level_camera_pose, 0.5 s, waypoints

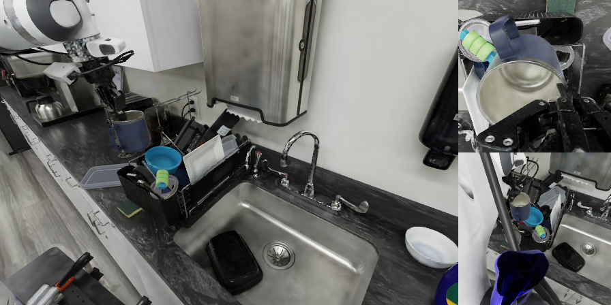R -333 240 634, 11 99 12, -77 1 64, 6. Camera 605, -2 51 86, 100 4 0
R417560409511599512423501564006

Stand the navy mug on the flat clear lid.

R379581445510598514418500558000
